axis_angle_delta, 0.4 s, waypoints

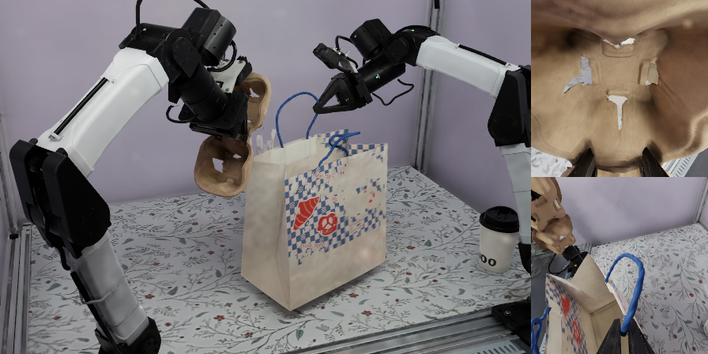R 333 -56 355, -7 91 -41, 97 -3 -23, 5. L 176 172 379, 48 -51 -71, -73 -68 0, 33. Camera -772 430 721, 87 -29 -40, -32 -95 0

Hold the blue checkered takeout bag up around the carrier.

right position: -0.1 -0.1 -1.0; rotation: 0.04 -0.05 1.00 3.4; gripper: 0.0
left position: 0.1 -0.3 0.2; rotation: -0.85 -0.53 0.02 0.3; gripper: 2.8
